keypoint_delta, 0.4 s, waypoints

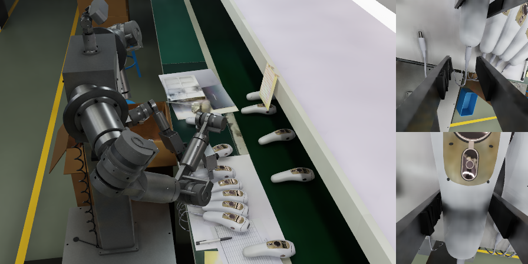R 49 1281 1550, 14 99 4, 31 0 -95, 51. L -60 1235 1549, 43 86 -27, 36 -43 -83, 30. Camera 1337, 0 56 83, 100 0 0

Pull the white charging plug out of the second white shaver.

R500500500511500462486500540 L501500486501500506503496498
